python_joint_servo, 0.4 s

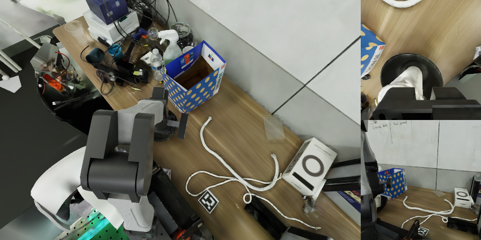R joints 46 112 60 -31 2 96, 217 278 111, 10 7 -99, -77 -63 -12, 4. Camera 136 2 784, 26 32 -91, 77 -63 0
arm.servo_j([0.798, 1.959, 1.045, -0.538, 0.027, 1.678])
arm.gripper.move(0.004)

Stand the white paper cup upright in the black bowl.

arm.servo_j([0.795, 1.982, 1.025, -0.503, 0.025, 1.684])
arm.gripper.move(0.003)
